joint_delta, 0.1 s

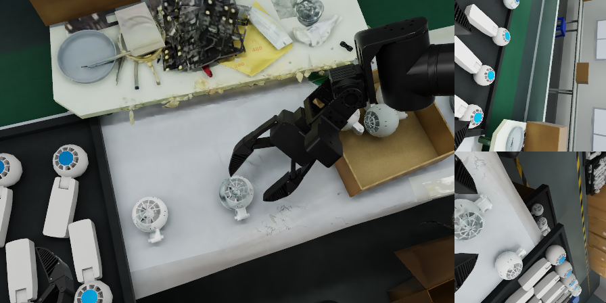R joints 86 -113 -56 -102 -28 -28 36, 372 -132 77, -2 81 -59, 86 31 40, 70. L joints 3 7 8 -156 15 77 -3, 474 224 200, 94 -14 -30, -14 -99 2, 94. Camera 233 21 889, 24 -19 -95, -61 -79 0

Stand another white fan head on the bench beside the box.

R499499500499495504501499
